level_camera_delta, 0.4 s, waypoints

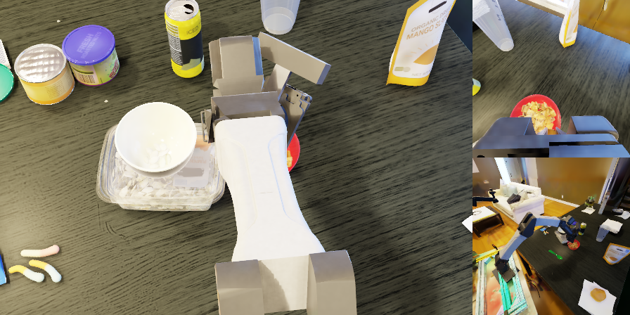R 53 683 450, 40 73 56, 82 -1 -57, 13. Camera 788, 0 84 54, 100 0 0

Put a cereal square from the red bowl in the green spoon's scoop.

R511536340495537503498
